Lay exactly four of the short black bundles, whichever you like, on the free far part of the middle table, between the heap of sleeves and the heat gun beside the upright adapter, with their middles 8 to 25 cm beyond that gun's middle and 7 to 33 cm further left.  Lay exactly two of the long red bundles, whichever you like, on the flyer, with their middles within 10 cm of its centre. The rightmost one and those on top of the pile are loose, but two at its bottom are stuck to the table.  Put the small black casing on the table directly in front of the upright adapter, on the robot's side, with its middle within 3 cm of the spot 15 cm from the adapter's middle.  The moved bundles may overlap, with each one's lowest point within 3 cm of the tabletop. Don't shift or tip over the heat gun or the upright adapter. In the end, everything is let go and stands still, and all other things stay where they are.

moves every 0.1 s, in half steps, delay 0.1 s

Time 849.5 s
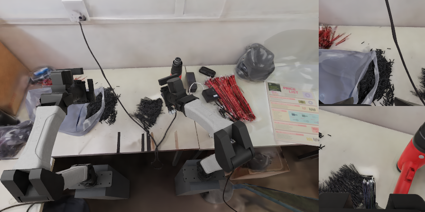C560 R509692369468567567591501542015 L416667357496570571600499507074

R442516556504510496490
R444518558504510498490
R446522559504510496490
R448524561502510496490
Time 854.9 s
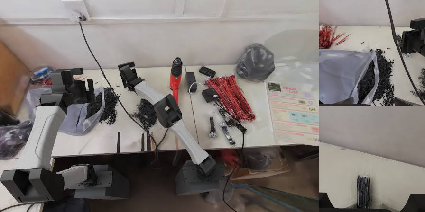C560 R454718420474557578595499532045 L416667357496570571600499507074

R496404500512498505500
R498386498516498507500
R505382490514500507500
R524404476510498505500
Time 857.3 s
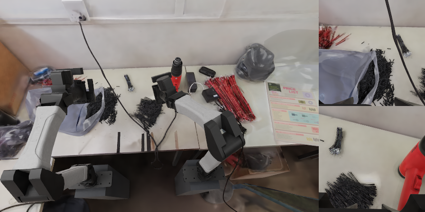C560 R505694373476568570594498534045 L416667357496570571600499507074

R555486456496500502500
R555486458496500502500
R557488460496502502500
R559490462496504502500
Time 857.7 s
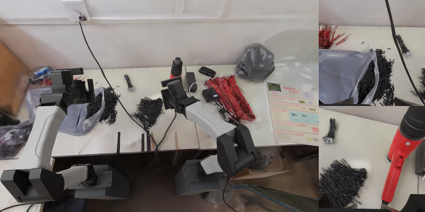C560 R517693364479571568595498531045 L416667357496570571600499507074

R559490462498504502500
R561492464498506502500
R563494464498506502500
R562496468498510502500
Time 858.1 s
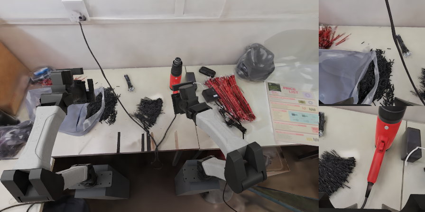C560 R529692356484572567597499525045 L416667357496570571600499507074

R562496468498510502500
R564498472498514502500
R568498474498516502500
R568500476500516502500
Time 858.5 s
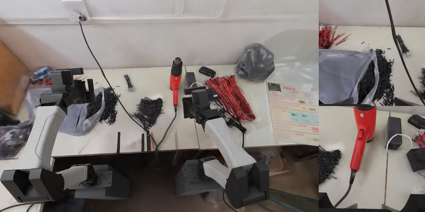C560 R542692350491573567599499514045 L416667357496570571600499507074

R568502476500518502500
R568502476500518502500
R568502476498518502500
R570502477498516502500
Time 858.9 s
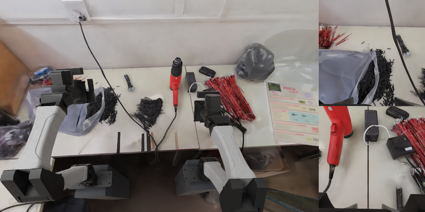C560 R555693345501574567600499499045 L416667357496570571600499507074

R568502478500516502500
R541502489500506502500
R533506490500502502500
R533510490500500504500
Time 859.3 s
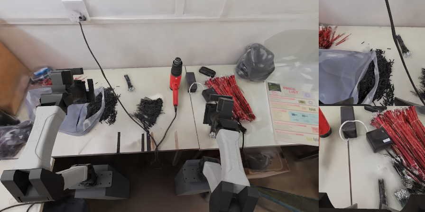C560 R566694341510574566599498487045 L416667357496570571600499507074

R537510488500502502500
R520504497
R514502503502494502500
R514504503504494502500
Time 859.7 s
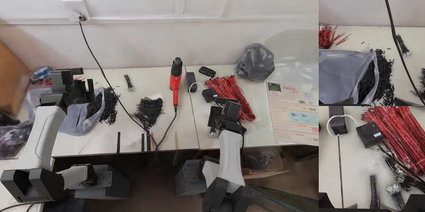C560 R572696338512576564599499483045 L416667357496570571600499507074

R516506503504494502500
R512508503502492502500
R510504507504492500500
R510504507504492500500
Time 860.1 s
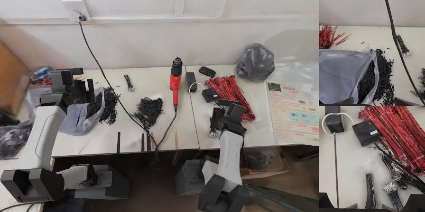C560 R575698337512575565599499483045 L416667357496570571600499507074

R510506505502494502500
R510506505
R505502508502494502500
R501500510502494502500
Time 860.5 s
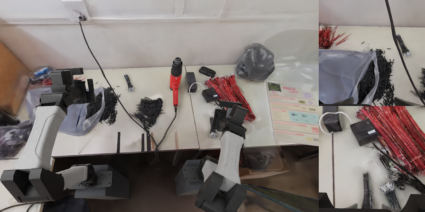C560 R577699336512575565599499483045 L416667357496570571600499507074

R499498510
R499498510
R501500510
R501498510
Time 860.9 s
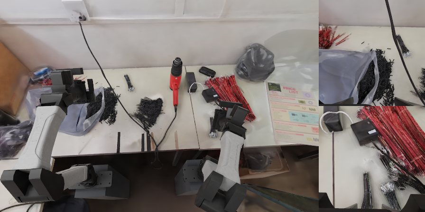C560 R577699336511575566599499485045 L416667357496570571600499507074

R500498506
R500496506
R502494506
R502494504
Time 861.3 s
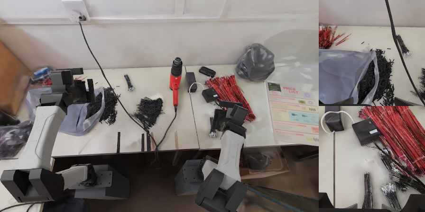C560 R577700337509575566599501486045 L416667357496570571600499507074

R502494504
R502494504
R502494504
R502494504
R502494502
R502494502
R499514514500494498500
R496534524500488498500
R491558521498484500500
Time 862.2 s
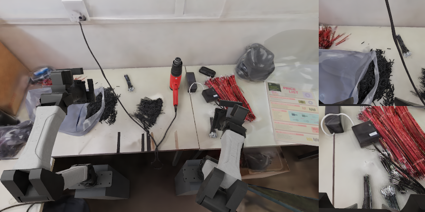C560 R578700339510573568599500486045 L416667357496570571600499507074

R482574507492484503500
R474580494490484505500
R477560488490488505500
R479552487492492505500
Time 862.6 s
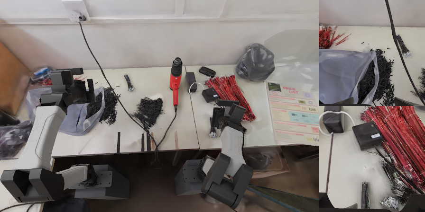C560 R578707343507572569600499492045 L416667357496570571600499507074

R481548487494494504500
R481550485492494505500
R481550481490496505500
R483544483492496503500
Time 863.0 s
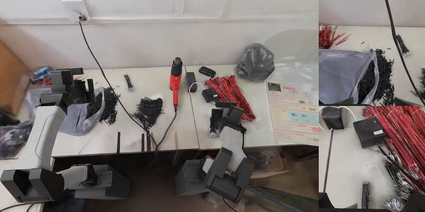C560 R578711344505572569600499494045 L416667357496570571600499507074

R483542483494496504500
R483542481492496503500
R481542481492496505500
R481536481492496503500
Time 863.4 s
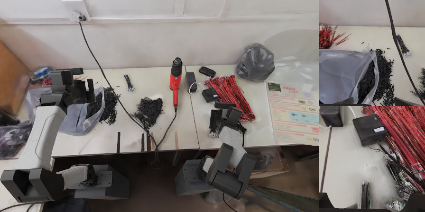C560 R578714345505572569600499494045 L416667357496570571600499507074

R481530481492496503500
R483526481492498503500
R485524481492498503500
R485524481494498504500
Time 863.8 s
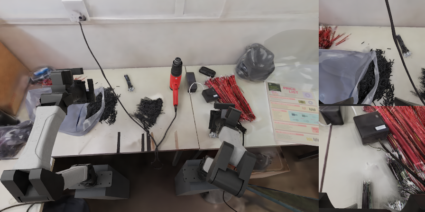C560 R578715345504573569600499495045 L416667357496570571600499507074

R485524481494498504500
R489520483494498504500
R493510491
R496504496
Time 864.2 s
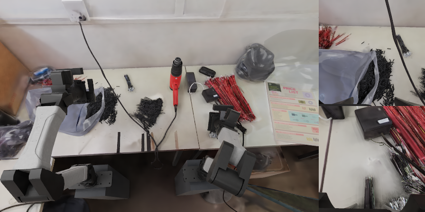C560 R576718343503574567600500495045 L416667357496570571600499507074

R496502496
R498502496
hold
hold
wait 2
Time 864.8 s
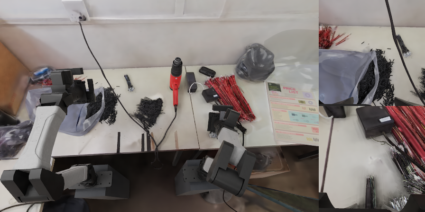C560 R576718342502575567600501496045 L416667357496570571600499507074

R500500500500500500460
R500500500500500500460
R500500500500500500471
R502500500500502500485
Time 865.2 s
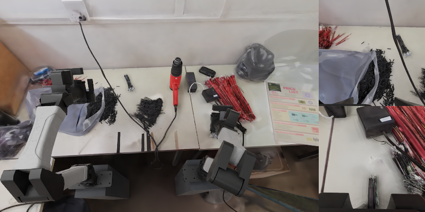C560 R576718342502575567600501496016 L416667357496570571600499507074

R500500500500502500485
R500500500500500500485
R500484500
R498466500
R496444504
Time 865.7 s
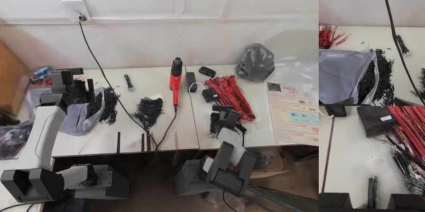C560 R575718341501576565600502496016 L416667357496570571600499507074

R503422518508502495490
R508402535514502493490
R510394537515504491490
R512420531513504493490
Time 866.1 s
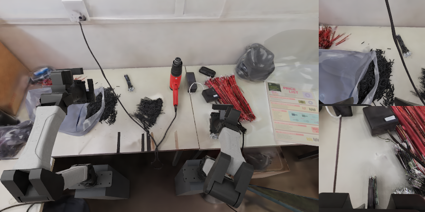C560 R573711339499578563600503497016 L416667357496570571600499507074

R514446527513504493490
R513466521508504495490
R511472517506504496490
R511470517508504497490
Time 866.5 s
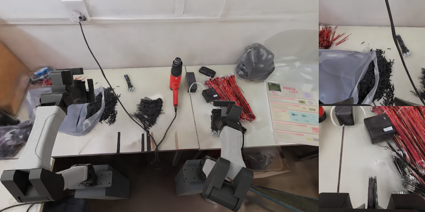C560 R573706340500577564600502497016 L416667357496570571600499507074

R513470519508504495490
R511474517508504497490
R507482511504502496490
R504490506
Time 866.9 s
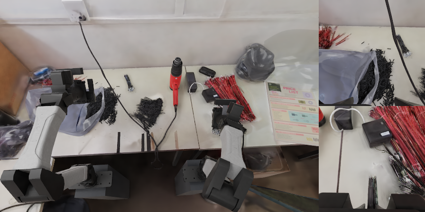C560 R574704342502575566600501496016 L416667357496570571600499507074

R502496504
hold
hold
hold
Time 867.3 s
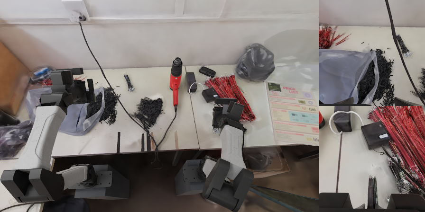C560 R574703342503575566600500496016 L416667357496570571600499507074

R478496507502494500490
R457490511502490500490
R437484516502486502490
R431482519502486502490
R428480521502486502490
